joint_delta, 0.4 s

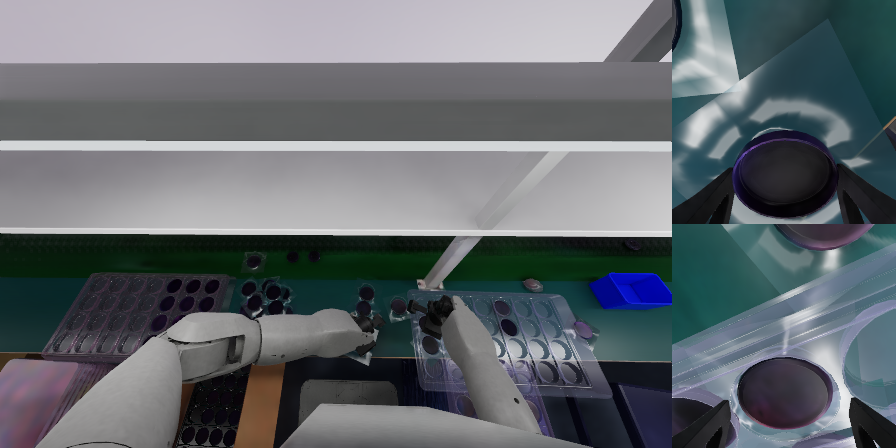R joints 10 -14 6 78 65 -24 64, 371 -291 37, 0 1 -100, 91 -41 0, 75. L joints 34 23 -98 -78 71 50 -27, 304 -15 39, -1 -4 -100, -82 -58 3, 63. Torso joints -30. Base. Camera 164 59 1012, 56 2 -83, 2 -100 -1

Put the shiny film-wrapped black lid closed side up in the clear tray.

R525490471560438542556506 L506559523457522448615487 B500500500
